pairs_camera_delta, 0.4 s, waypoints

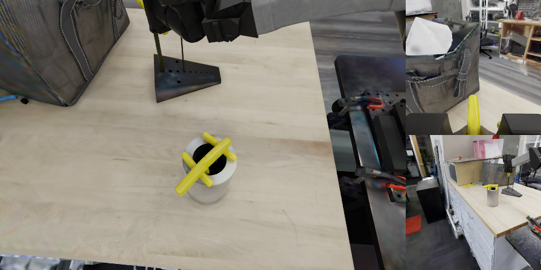R -109 -263 525, -53 -62 58, 84 -46 29, 15. Camera 574, 1 -46 -89

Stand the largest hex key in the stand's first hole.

position x=-3 y=+6 z=+5 rotation rx=+0.9 ry=+0.7 rz=-0.3 grip=-15
